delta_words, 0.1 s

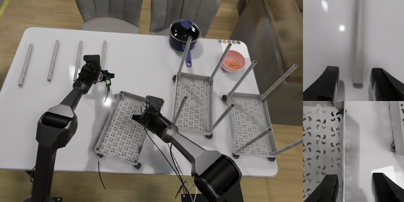R 70 820 345, 10 95 31, 97 -3 -25, 33. L -182 883 609, -2 83 56, 100 1 3, 32. Camera 919, 7 88 48, 100 -8 0

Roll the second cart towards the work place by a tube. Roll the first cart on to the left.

R right 13 up 42 near 12 tipaway 7 ccw 5 open 13 L right 17 up 26 near 30 tipaway 3 cw 3
